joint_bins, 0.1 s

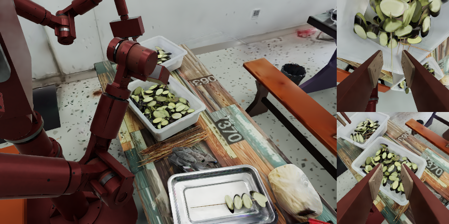R joints 139 -98 -112 -98 23 99 -8, 418 -26 245, 46 47 -75, 71 -70 -1, 27. L joints 40 75 -64 -86 -45 106 -86, 451 357 145, 9 -28 -96, 79 -56 24, 26. Camera 207 -660 751, 27 65 -71, 92 -39 -1

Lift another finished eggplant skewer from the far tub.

128 128 128 128 128 128 128 94 128 128 128 128 128 128 128 94
